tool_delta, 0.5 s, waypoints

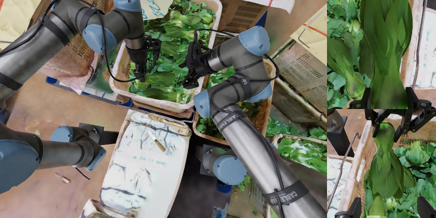R 19 598 256, -64 76 6, 10 1 99, 76. L -147 635 274, -3 94 -34, -9 -34 -93, 49. Camera 1543, -8 98 18, 100 9 0

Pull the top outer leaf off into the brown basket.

R497500554498500500501 L500500500500500500460
